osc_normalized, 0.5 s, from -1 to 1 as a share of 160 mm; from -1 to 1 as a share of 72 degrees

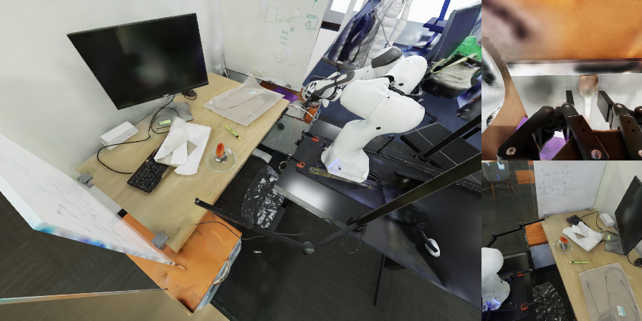R 343 -576 -125, 44 3 -90, -9 100 -1, 37. Camera 119 695 801, 31 -48 -82, -83 -55 0

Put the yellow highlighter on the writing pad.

[0.067, 0.312, 0.572, -0.012, 0.029, -0.122, 0.16]
